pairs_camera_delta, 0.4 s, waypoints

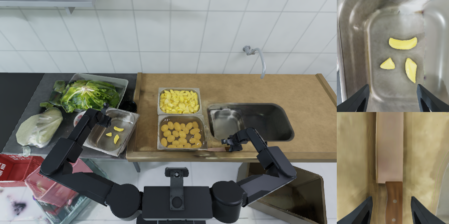R 420 246 1231, -22 56 80, -5 -82 56, 46. L -402 72 1147, 7 35 93, 95 28 -17, 59. Camera 1352, 1 -56 -83

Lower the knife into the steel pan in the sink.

R: position x=-1 y=+1 z=+9 rotation rx=+0.8 ry=+0.1 rz=+1.0 grip=-1 | L: position x=+0 y=+0 z=+0 grip=+1
